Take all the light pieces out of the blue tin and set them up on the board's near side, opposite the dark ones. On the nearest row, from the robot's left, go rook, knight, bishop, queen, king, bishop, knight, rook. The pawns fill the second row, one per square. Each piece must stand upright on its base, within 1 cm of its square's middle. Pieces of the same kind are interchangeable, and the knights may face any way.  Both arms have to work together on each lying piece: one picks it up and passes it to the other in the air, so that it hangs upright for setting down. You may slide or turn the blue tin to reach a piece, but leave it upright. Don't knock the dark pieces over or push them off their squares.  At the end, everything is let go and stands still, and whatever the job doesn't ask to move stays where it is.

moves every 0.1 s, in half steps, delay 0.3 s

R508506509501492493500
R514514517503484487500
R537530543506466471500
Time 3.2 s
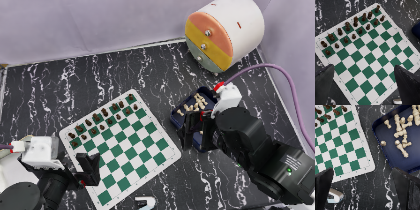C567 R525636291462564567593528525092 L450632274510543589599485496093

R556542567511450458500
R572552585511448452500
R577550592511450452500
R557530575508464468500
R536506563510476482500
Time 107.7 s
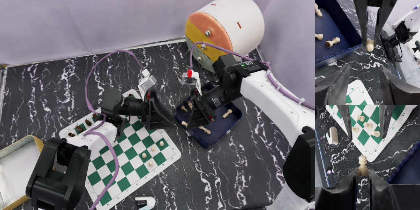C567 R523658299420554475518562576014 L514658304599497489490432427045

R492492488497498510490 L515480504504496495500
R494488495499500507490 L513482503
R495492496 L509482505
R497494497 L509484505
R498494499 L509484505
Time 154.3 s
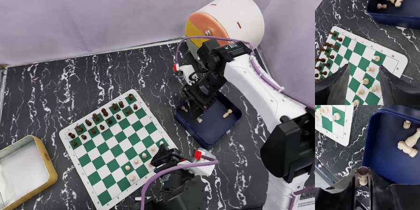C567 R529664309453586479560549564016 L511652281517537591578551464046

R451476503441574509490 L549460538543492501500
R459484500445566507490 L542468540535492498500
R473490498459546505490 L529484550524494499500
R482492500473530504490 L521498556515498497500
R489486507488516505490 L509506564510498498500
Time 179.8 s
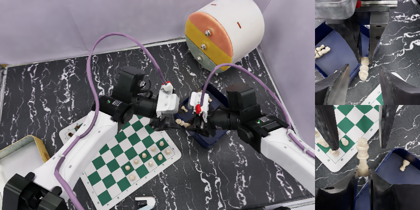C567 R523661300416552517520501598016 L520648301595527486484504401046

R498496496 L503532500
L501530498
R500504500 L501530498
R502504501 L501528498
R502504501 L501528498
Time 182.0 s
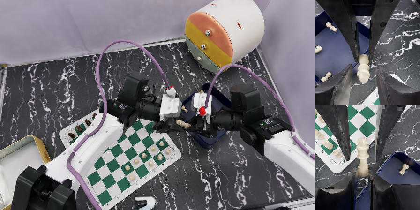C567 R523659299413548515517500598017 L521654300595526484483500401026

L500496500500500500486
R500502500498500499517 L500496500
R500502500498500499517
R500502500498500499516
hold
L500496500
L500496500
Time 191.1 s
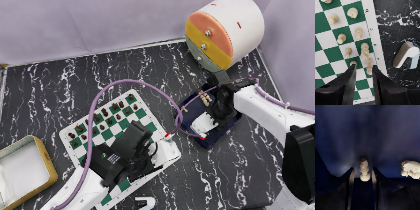C567 R560686318499600501434499575029 L489666270540591511535496407025

L498508496
R501488496498502499500 L498506499
R503478490496500499500 L498506499
R509454495 L498506499
R514432501 L500506500
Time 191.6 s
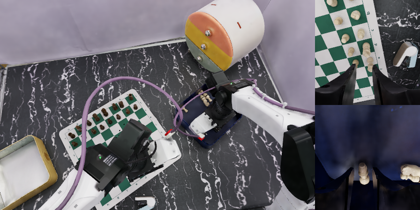C567 R559687318499600501435499576029 L490662270541590513535498406025

R518426520503498500500 L500506500
R522430533509498502500 L498506499
R524452527509498502500 L500506500
R525466523506500502500 L498506499
R517470517506498502500 L500506500
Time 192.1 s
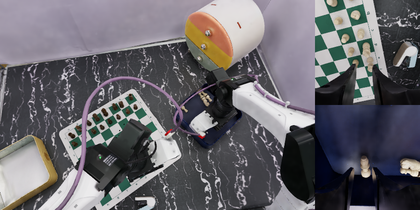C567 R559683318500600498435501576029 L490662270541590513535497406025

R510470516506498502500 L500506500
R507470514506498502500 L500506500
R507470514506498502500 L500506500
R507472514506498502500 L500506500
R507470514506498502500 L500506500
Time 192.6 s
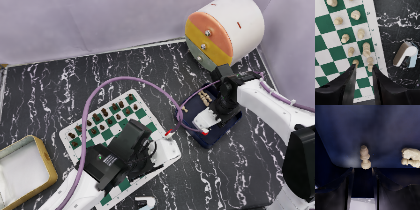C567 R562682320500600499436501576029 L490662270541590513535498406025

R507472511506498502500 L500504500
R505478507
R502484501
R499490502
R499496502
hold
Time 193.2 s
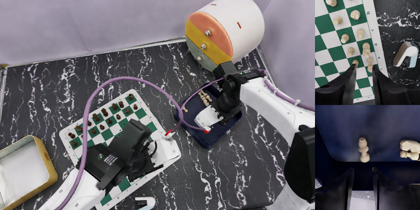C567 R563680321500600501435499576029 L490663270541590513535497406025

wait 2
R496502502500516500500
R493502502500530500500
R494502501499530502500
R495508496497522500500
R498524493496514499500
R494534495496508499500
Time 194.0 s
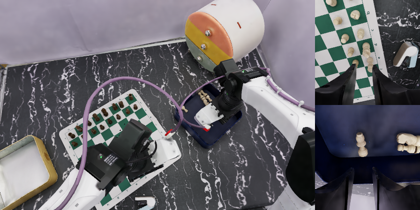C567 R563677322499600504439496579029 L490663270541590513535497406025

R495540493494506498500
R495548491491504498500
R496548489491504498500
R497548487491502498500
R496544489491502498500
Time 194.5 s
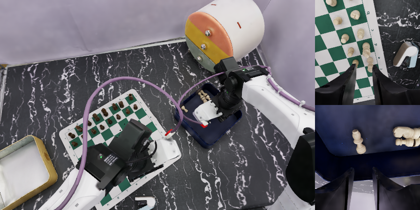C567 R563676323498600505444495583029 L490663270541590513535497406025

R497542487491502498500
R497540485491502498500
R496540486491502498500
R496542489493502499500
R494534495
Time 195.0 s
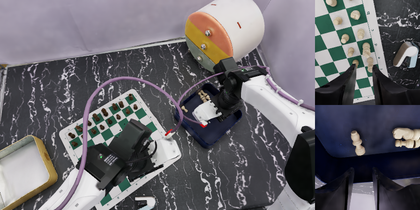C567 R563677323499600505444495583029 L490663270541590513535497406025

R493530502
R492528506504500501500
R493528502
R497526495500500500500
R495516496
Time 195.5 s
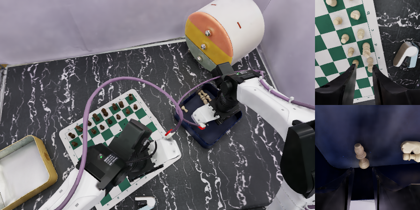C567 R563684322499600501445499584029 L490663270541590513535497406025

R496506499
R496502499
R497502497
R497502497
R497502497
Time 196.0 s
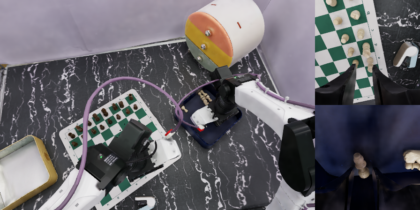C567 R563688322499600502446498584029 L490663270541590513535497406025

R497502497
hold
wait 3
R500500500498500499470
R500500500498500499470
R500500500500500500481
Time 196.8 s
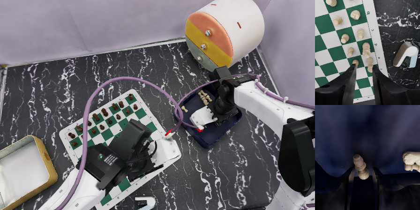C567 R563688322499600502445498584029 L490663270541590513535497406025

R500498500500500500485
R500500500500500500485
R500500500500500500485
R501490498497500500490 L508496506502502491522
R501482496496500499490 L517492514507506482522
R503452490491500498490 L534476528512512460517
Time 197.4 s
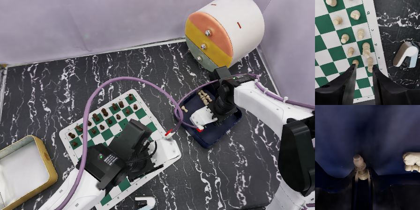C567 R563688322499600501445498584016 L490663270541590513535497406025

R505420488490500497490 L550460543517516439500
R484394494494508511490 L556438558522518422500
R464380494498514522490 L561420568530522413500
R426392470492532548490 L564404568536522408500
R393400448485546568490 L562398566539522408500
